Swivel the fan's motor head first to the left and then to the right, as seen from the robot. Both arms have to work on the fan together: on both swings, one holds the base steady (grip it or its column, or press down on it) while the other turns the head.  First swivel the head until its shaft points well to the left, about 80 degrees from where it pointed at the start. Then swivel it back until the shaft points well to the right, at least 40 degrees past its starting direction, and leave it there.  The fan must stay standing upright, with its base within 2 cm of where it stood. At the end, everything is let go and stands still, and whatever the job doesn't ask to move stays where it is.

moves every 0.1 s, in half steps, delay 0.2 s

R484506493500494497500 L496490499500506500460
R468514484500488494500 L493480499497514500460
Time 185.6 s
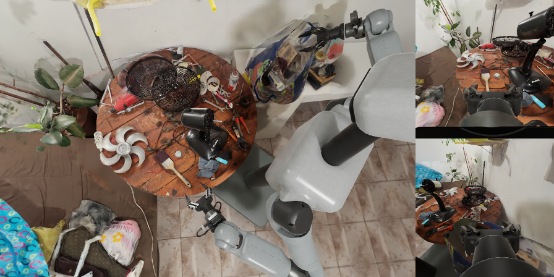C574 R618711436418556511514500599090e706691343 L481749256448557564579503561090e596709169

R449522474500482492500e508452526 L486472494496518501460e441466454
R441526468499480490500e508438531 L483468494496522501460e431456447
R442534461497478486500 L483470497494524500460
R441530460499478487500 L480468500496522501467
R438526460500478489500 L482466504496522501483
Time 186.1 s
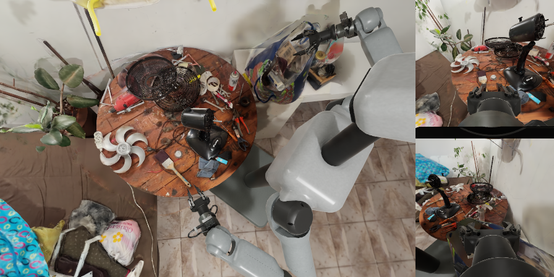C574 R608715431420560502502500600090e707684348 L479743257459558570588504548026e585703161

R439526459501478490500e494454540 L480464508496522504500e427452466
R441526457501480490500e493450538 L482466513496520504500e427446468
R447530454500480489500 L486474511496520501500
R445526456500480492500 L486472517496522501500
R445528456500480492500 L484472518496520501500
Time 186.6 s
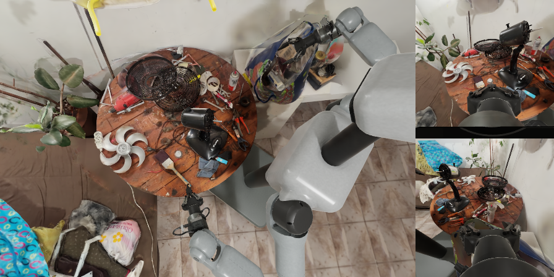C574 R594721422426567488485500599090e705676357 L476734260473560575596507528000e566694154

R445526453501482493500 L484470524497520503500e431460492
R444526452501482493500 L486472525499520504500e432456494
R447526452500482494500e479476541 L489478525497518503500
R447526452501482496500e476476541 L489480525499518501500
R448526450501484496500 L488478528499518501500
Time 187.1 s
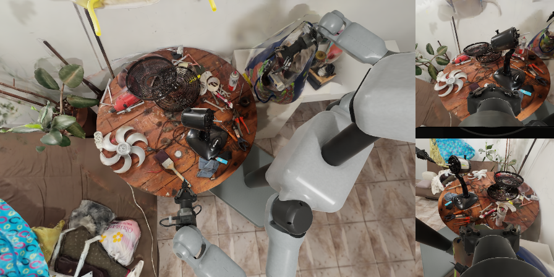C574 R580728411433571478470500595090e700672366 L473727266487562577599509509000e548685152

R447524449501484496500 L487478530497516503500
R448526447500486497500 L490480532500516503500
R448526447501486499500 L493482532500516503500
R451526447500488500500 L493486532499516501500
R449524446500488500500 L493484535500514503500
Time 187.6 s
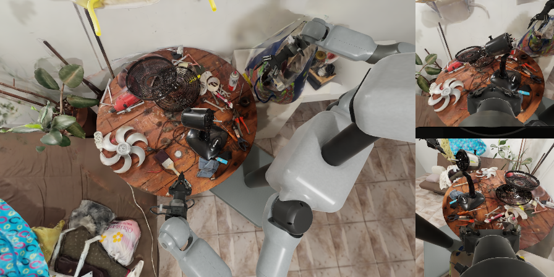C574 R567733400438573472458500591090e694669376 L471722274498563578599511493000e533679155

R449526446501488501500 L493488535501512501500
R449524446500488503500 L496488535501514501500
R452524446499490504500 L493490535500512503500
R452526446499492504500 L493490535501512501500
R452526443499492504500 L496492535501512501500
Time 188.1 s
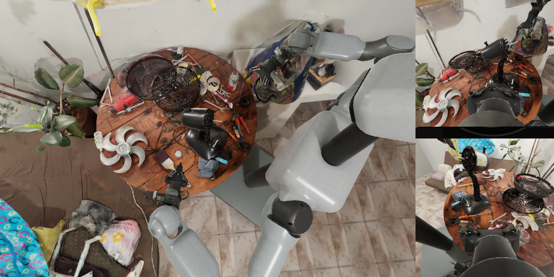C574 R554739388439572467451498587090e686667384 L470718284507562578597513480000e520672159

R452526443499492504500 L493494535501510501500
R452526443499492507500 L495496538504508501500
R454526442497492508500 L497500537503508500500
R457528442496494507500 L498502535503508500500
R455528443496496507500 L497500537503508500500
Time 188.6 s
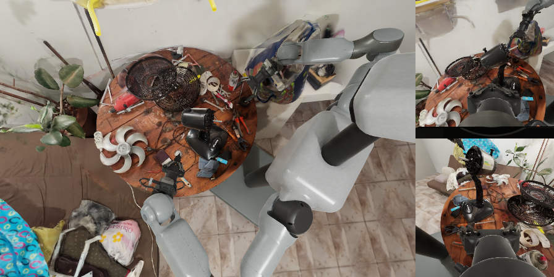C574 R541744376436568464447494585090e677665391 L469716294514560578594516471000e510665165

R455528443496496510500 L498504535503506500500
R455528440496496510500 L497506537503506500500
R458530440494496508500 L501510535504506499500
R457528439493496510500 L500510537504506499500
R457530445493498510500 L501512535504506499500
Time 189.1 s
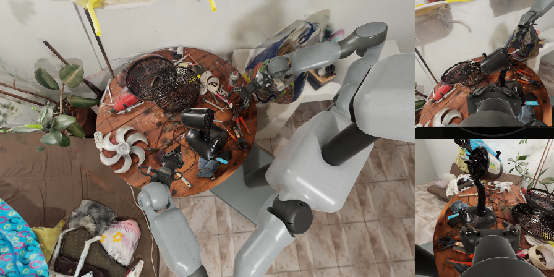C574 R529750364430560461446492584090e666665398 L469716304519558579592517465000e502659172

R457530445493498510500 L501514535503506500500
R457530445491498511500 L501518533504504499500
R457530445491498511500 L501518533504504499500
R478524463496498504500 L501516518
R479520467496498504500 L501512516501502499500
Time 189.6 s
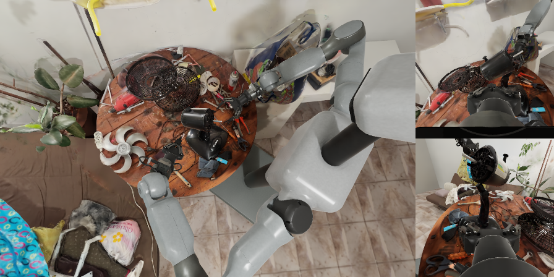C574 R516755352423549458447490584090e651669404 L469718314524554581590519461000e495656180

R472518474496500507500 L501514516
R475520469496500507500 L503516514501502499500
R482514476497500506500 L503512511
R486510480497498503500 L500510508501500499500
R483508486499500504500 L501510507
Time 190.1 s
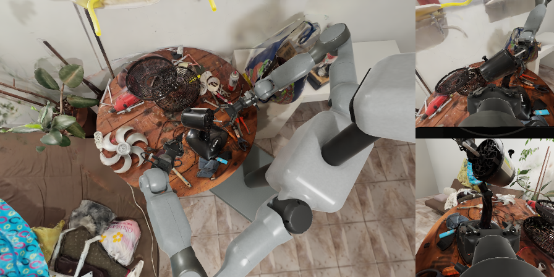C574 R510759345421543456448490585090e640674406 L470721318526552581589519459000e492655184

R483506489499500504500 L500510506501502499500
R490506487497498503500 L501508504
R489504491 L500508503
R489504491497500503500 L501506504
R489502491 L501506504501500499500
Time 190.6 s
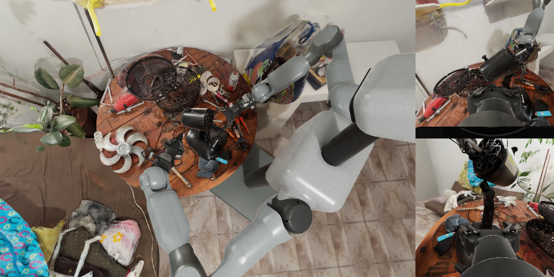C574 R507761342420540455448490585090e636677406 L470723320527551582589519459000e490655186

R490506493 L501506504
R493502496 L500506503
R497500497
hold
hold
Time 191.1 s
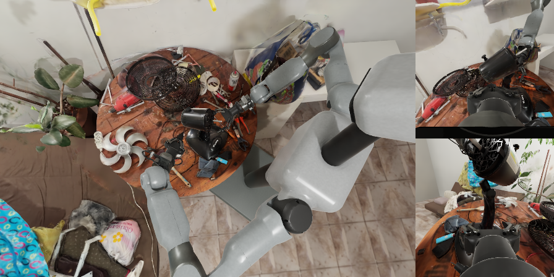C574 R505762341419539455448491585090e633678406 L471724321528550582589519458000e490655187

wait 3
R476508487500500503500 L501500504
R455516474 L504500510
R447524460 L507500513
R444526460 L507500513
R451526464500500500484 L508500514
R458522469499500501484 L508498514
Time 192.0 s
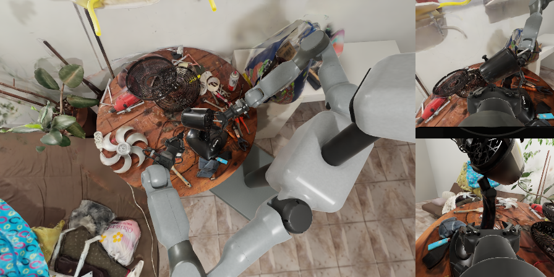C574 R496765336419537455449490585090e624682406 L471724323527550582589518459000e489655188

R478514480500498500460 L507498513
R492504491500498500466 L506498511
R499500499500500500477 L507500510
R500500500500500500487 L506498509
R500500500500500500487 L507500521500506500500
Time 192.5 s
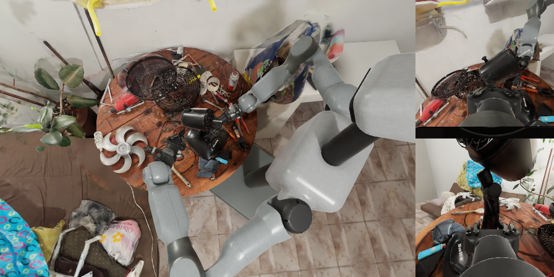C574 R490769332418537455449490585057e616687404 L472725326527550582589518459000e487654191

R500500500500500500487 L505500534499510499500
L503502542494516497500
L498502547492520497500
L504500555492522497500
L508498559492524497500
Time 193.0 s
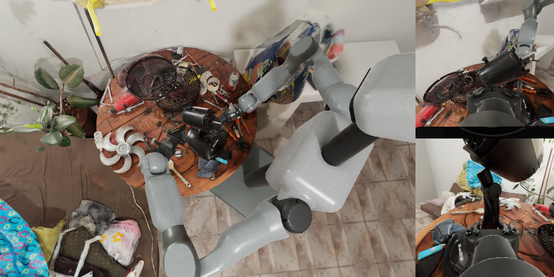C574 R490769332418537455449490585057e616687404 L474726333536552577585515450000e483653202

L517496560490526499500
L521494558490526499500
L528492551490524499500
L528492543492520500500
L522494531494514500500
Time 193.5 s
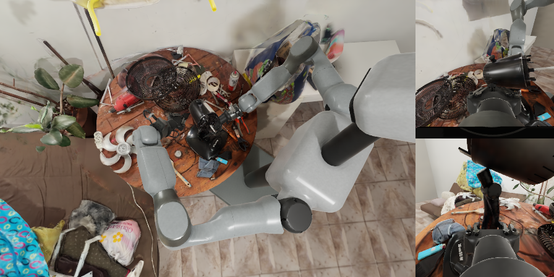C574 R490769332418537455449490585057e616687404 L479726347554558561571507430000e476651226

L521494521494512500500
L521494516494512500500
L521492516497510500500
L518494513497508500500
L514496509497506500500
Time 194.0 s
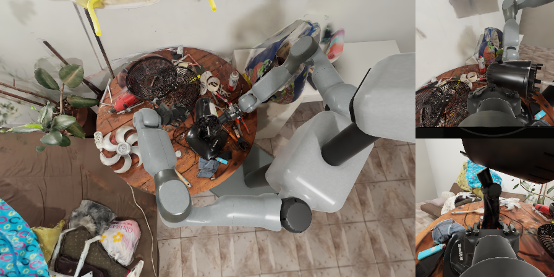C574 R490769332418537455449490585057e616687404 L485725353561562550562503421000e476650240

L513494507
L513494504499504499500
L516494504499506499500
L517494506497508500500
L514496506497506500500
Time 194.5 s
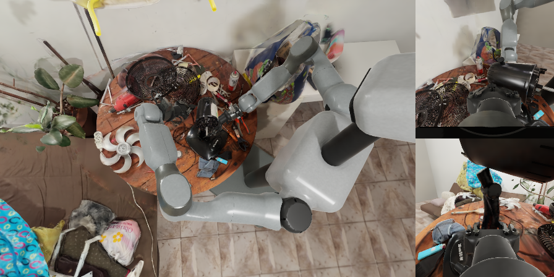C574 R490769332418537455449490585057e616687404 L488724355563563546559501419000e476649244

L510496504
L504496501
L503496500
L503496500
L503496500
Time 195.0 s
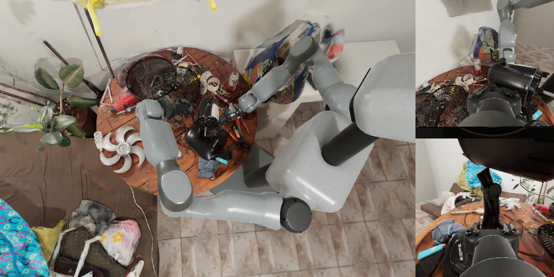C574 R490769332418537455449490585057e616687404 L490724356564563543556500417000e477649246

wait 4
R500500500500500500524 L487504493503496500500
R500500500500500500524 L475506486504490499500
R513496507501498499519 L462516473504484496500
R525490514500496497506 L462524464504482496500
R541478527501496496500 L468532459504482496540
R551474537503496494500 L475534457504484496540
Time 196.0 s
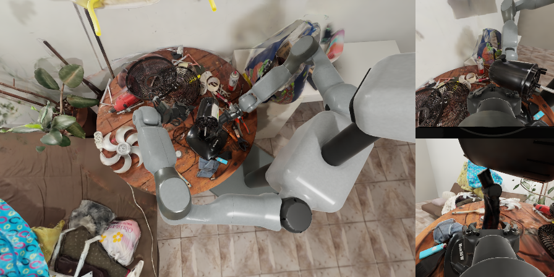C574 R491768332419537454447490584079e617686404 L484725353562561550562502422000e476651240

R552468539503494497500 L482540453504482496540
R551466543503494497500 L483540452504482496540
R549462541501496496460 L492542449504484496540
R545458543503496494460 L495542452504482496536
R542454540503496494460 L502542451506482494520
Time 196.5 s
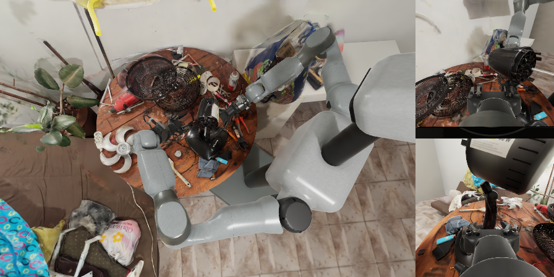C574 R503761339424540450442491581074e631678407 L478732342554555563574503433061e476655223

R539450540503496497460 L506542452506484494508
R537446537501496499462 L509544452503484494500
R532444538503496497475 L510542453504482496500
R527440536503496497492 L514542455504482496500
R522434531503494497500 L520544455503484494500
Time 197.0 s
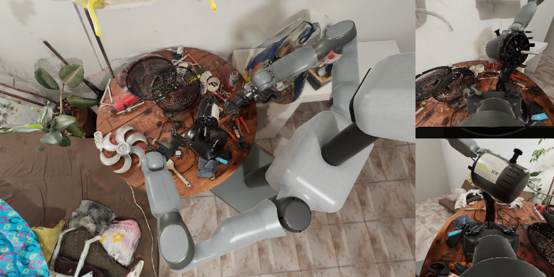C574 R514750346429545446437493577004e645669406 L478742330545550574584503447089e480660207

R520432528503494497500 L526544458506484494500
R513428527503496500500 L527544459506482494500
R508428520501496499500 L534546463503482494500
R507430516501494499500 L537542472504484496500
R501452510 L528528483503492497500
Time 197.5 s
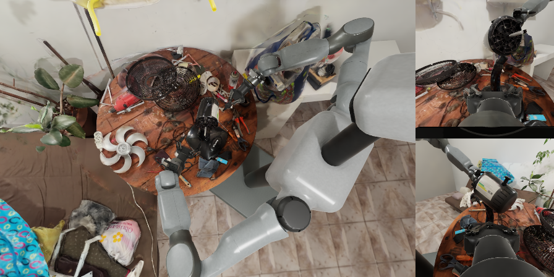C574 R520735352434548443432494573000e655665403 L482752320533544583592502462089e485665194

R496460507503498500500 L525526495501492496500
R500462500 L521522507503490497500
R497454500501496499500 L528526503501492496500e494500511
R500468500 L520520503501494499500e493494513
R494474500 L511514506501494499500
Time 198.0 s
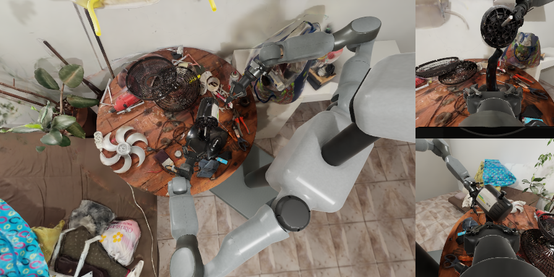C574 R520724353437550441430495571000e657663402 L488758319526540588596501471089e487667191

R496480496 L507508510
R497480494500496500500 L507510507500496497500
R499484496 L506510506
R496486499 L506510506500496500500e491492517
R497486497 L504508507500496500500e490490518
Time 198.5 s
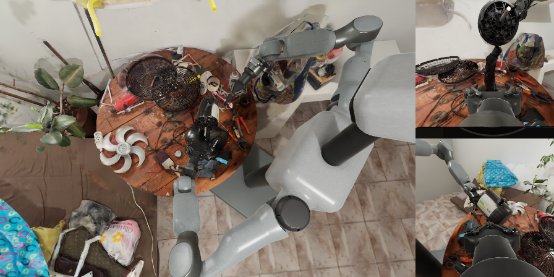C574 R520718353438551440428495569000e657662402 L491761321523539589597500475089e486667194

R497486497501498499500 L506508506500496500500
R499488496 L501506504
R497490497 L503506500
R501496499 L501504499
L500504497
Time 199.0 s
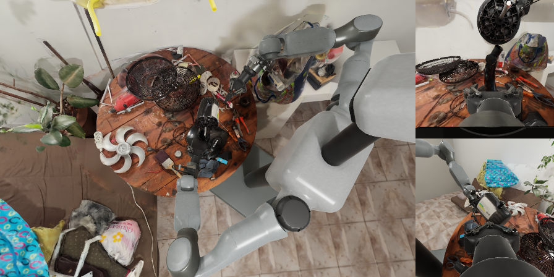C574 R519716353439552440428495569000e656661403 L492762323520538590598500478089e484667196

L500504497
L500504497
L500504497
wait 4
R496502501 L501514521
R493502501 L504528544
R489502500 L510530558500500497500
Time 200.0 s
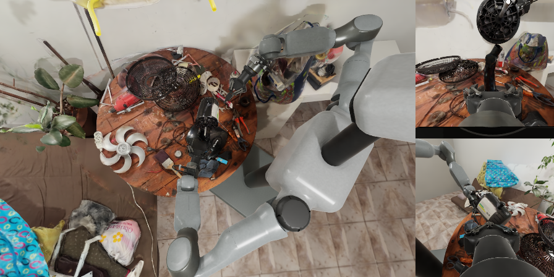C574 R519715353439552440427495569000e656661403 L492763324520539590598500478089e484667198

R489504500 L508526559
R489506500 L508522554500500500485e480508571
R489504500 L507518547500500500485e481502566
R487504498 L501512524500500500460
R489504500 L496504507500498500467
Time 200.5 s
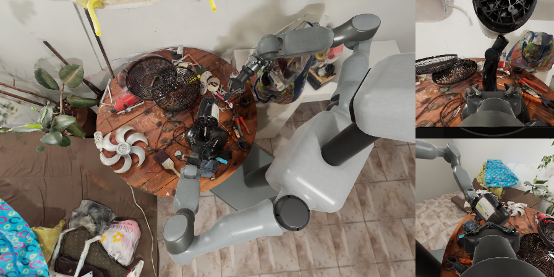C574 R517716353439552440427495569000e654661403 L495769337521538590598498478081e478671213

R490504499 L496502499500498500479
R493504499 L499502499500500500490e497490511
R480508503499498501500 L499502499500500500490e497488514
R469510508501496501500 L499502499499500501490
R460514514504490499500
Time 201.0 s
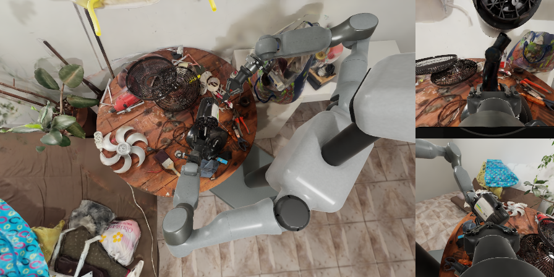C574 R515716353439551439427495568000e651660404 L495770339520537590598499478055e477671217

R456514515504484499500
R443514517507482499500
R435514514508480500500
R429512502508480500500
R429514494508480500500
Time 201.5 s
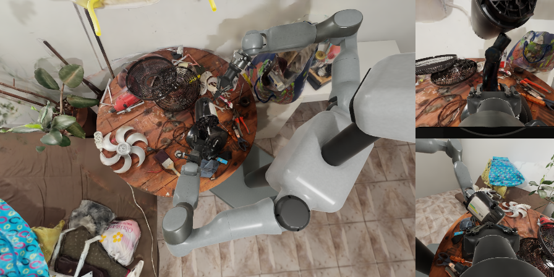C574 R504719357447554435420493559000e635659407 L495770339520538590598499478055e477670218

R431512484508478500500
R432510477508478500500
R435508468507478501500 Le497494508
R438506463507480501500 Le499492510
R444504454507480501500
